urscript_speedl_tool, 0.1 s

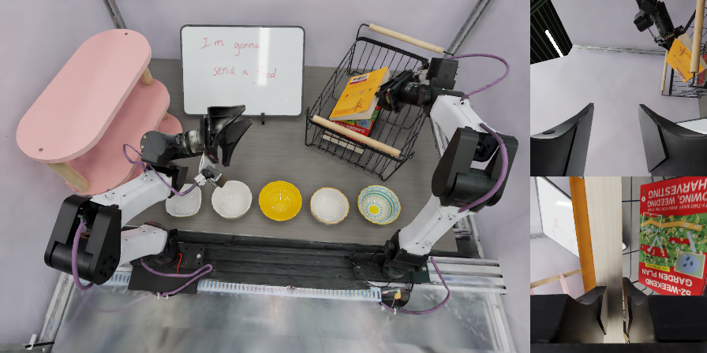R 320 693 636, -46 53 72, 48 82 -30, 15. L -47 555 435, 97 -23 8, 22 97 8, 50. Camera 887, 0 89 46, 100 0 0

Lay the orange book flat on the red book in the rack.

speedl(in_tool([-0.004, 0.024, 0.013, -0.03, 0.01, 0.01]), a=5) # right
rq_move(255) # right
speedl(in_tool([0.000, 0.000, 0.000, 0.00, 0.00, 0.00]), a=5) # left
rq_move(108) # left
